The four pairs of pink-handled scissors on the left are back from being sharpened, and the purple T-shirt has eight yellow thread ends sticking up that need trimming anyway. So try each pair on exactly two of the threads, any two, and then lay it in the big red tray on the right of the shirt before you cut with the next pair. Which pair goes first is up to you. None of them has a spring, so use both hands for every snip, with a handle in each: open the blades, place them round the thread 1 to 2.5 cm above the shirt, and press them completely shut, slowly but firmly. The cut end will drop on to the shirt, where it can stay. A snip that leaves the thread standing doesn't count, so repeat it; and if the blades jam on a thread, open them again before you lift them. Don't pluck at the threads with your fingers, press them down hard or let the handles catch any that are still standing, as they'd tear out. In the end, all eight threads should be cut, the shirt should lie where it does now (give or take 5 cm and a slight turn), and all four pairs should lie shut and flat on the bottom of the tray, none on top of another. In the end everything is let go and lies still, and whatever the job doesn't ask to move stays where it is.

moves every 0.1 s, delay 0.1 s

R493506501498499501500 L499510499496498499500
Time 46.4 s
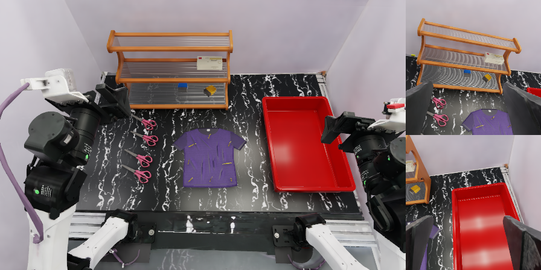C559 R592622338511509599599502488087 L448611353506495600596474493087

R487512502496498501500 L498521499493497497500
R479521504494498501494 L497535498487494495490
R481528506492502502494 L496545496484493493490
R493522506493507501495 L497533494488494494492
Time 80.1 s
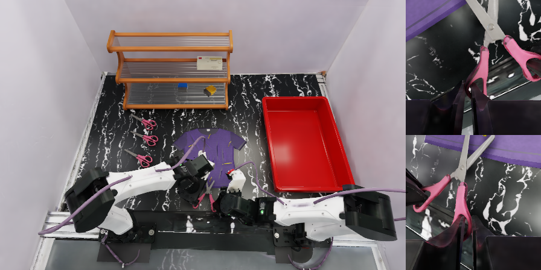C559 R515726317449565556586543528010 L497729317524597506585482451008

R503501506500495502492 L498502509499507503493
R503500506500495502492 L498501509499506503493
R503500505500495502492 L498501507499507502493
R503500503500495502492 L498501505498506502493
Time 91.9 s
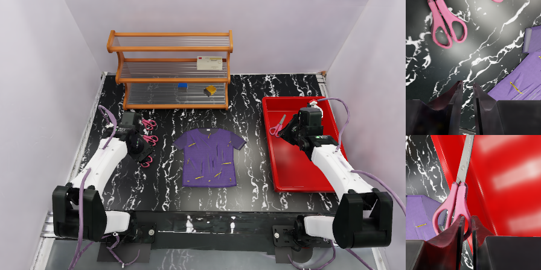C559 R583705380496567574586539468010 L451716357499594533573478565013

R515496536507496501492 L480515506499493507500
R520501541507497501492 L478517506499493507500
R522511541507498501492 L477518506499493507500
R517517538508497501492 L478518506499493507500
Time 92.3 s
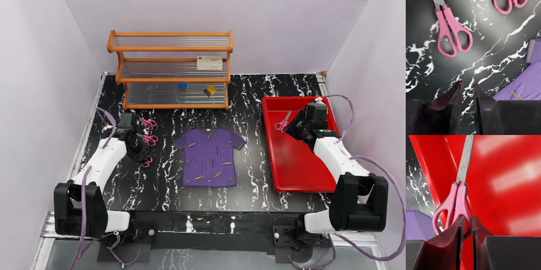C559 R590709386498568573586539466010 L448719358497594533569478569013

R512519534509496501492 L480517506499494506500
R507523528508496501492 L481516505499494506500
R504526521507496501492 L482516504499495506500
R501527515506496501492 L484515503499496506500
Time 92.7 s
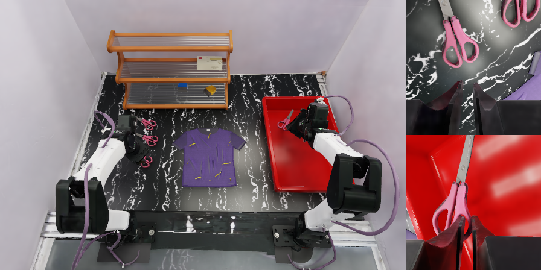C559 R595717393498566575585540466010 L445722359496594533566478571013

R499516512506496501492 L485512502498497506500
R500511512506497501492 L486511502498497506500
R500508512506497500492 L486510502498497506500
R500510511505497500492 L486511501498497506500
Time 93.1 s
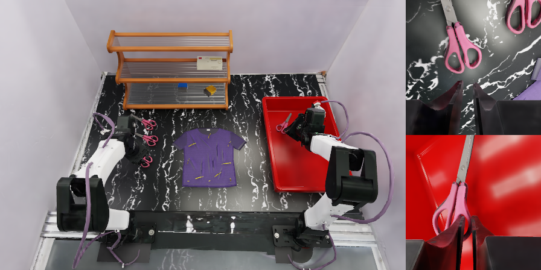C559 R596724395498565576585541467010 L444724360495594533565478572013

R499514508503497501492 L486511500498497506500
R499512507503497501492 L486510500498497506500
R499509507503497501492 L487510500498497506500
R499509507503497501492 L486510500498497506500
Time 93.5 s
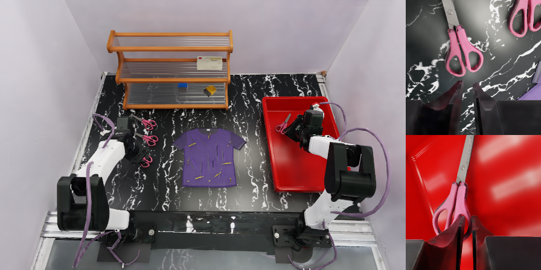C559 R596728395498564576585541468010 L444726360495594533565478573013

R500509506503497501492 L486511500497497506500
R499510505503497501492 L486511500497497506500
R499507504502497501492 L487509500497497506500
R498504505503497501492 L488508499498498506500
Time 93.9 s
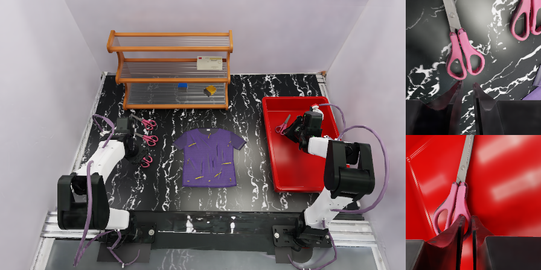C559 R596730396498564577585541468010 L443727360494594533564478574013

R498502505502497501492 L488507499498498506500
R498501505502497501492 L488507499498498506500
R498502504502497501492 L488505499498498506500
R498502504502497501492 L489505500498498506500
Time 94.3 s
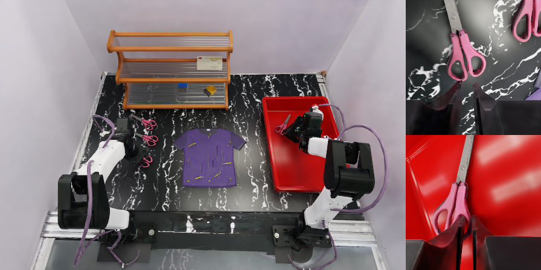C559 R596730396498563577585541468010 L443727360493594533564479574013

R498502504502497501492 L492504499498499505500
R498501503 L495502499499499503500
L498500500
hold
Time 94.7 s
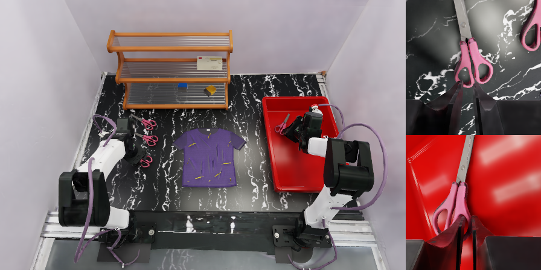C559 R596731397496562578586543471010 L440729360489594531563483576013

hold
hold
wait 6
R501500499499500500514 L500499500
R501500499499500500508 L499500500
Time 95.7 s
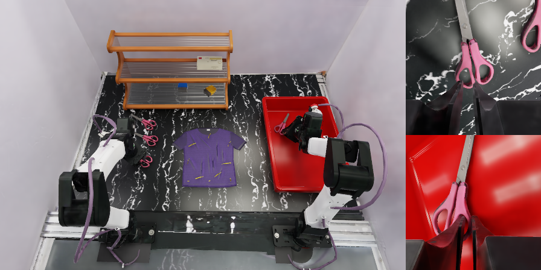C559 R596731397495562579586543471010 L440729360488594531563483576013

R501499499499500500507 L499503499498500500500
R502501498 L499506498497500500500
R503497496 L499511497495500500500
R505494495 L500514495493500500500
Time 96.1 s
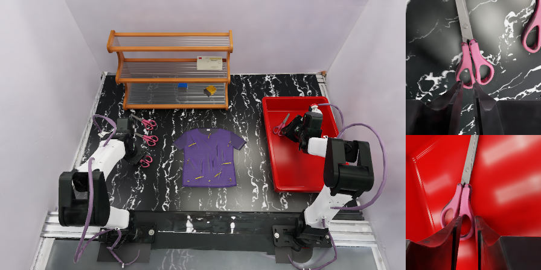C559 R595730398494561579586544473017 L440729360488595530563484576013

R508484492 L500516494492500500500
R511475489 L499516494493500500500
R510461488 L499513495494500500500
R506451490 L499512495494500500500
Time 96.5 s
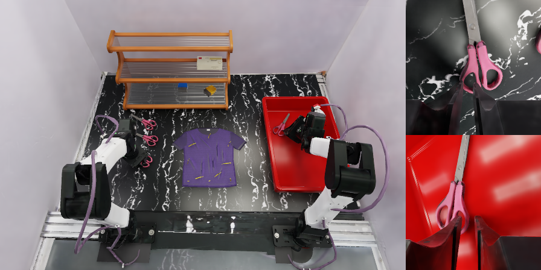C559 R598729395496563578585543470017 L440733358488596524563489577013

R501455494 L499509496496500500500
R496457498 L499509496495500500500
R493465498 L499510496495500500500
R491468498 L499511495495500500500
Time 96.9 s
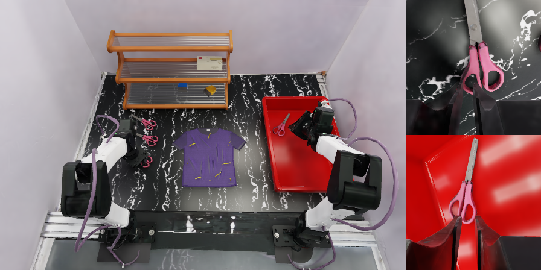C559 R599718394496562578585543470017 L440734358488597523563489577013

R490468499 L499511495495500500500
R492471500 L499511495496500500500
R492473501 L499511495496500500500
R492475501 L499511495496500500500
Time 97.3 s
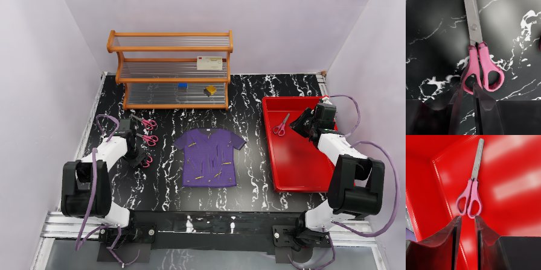C559 R598713393496563577586542470017 L440734358488597523563490577013

R492475502 L499511495496500500500
R492473502 L499511495496500500500
R493471503503501500500 L499511495496500500500
R494471503503501500500 L499511495496500500500
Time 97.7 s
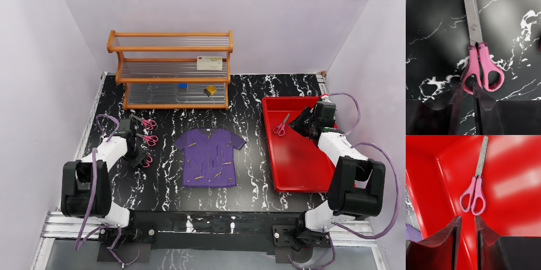C559 R597712393495564576586542471017 L440734358488597523563490577013

R495474503503501500500 L499511495496500500500
R496477502503501500500 L499511495496500500500
R497480502503501500500 L499511495496500500500
R497481502503501500500 L499511495496500500500
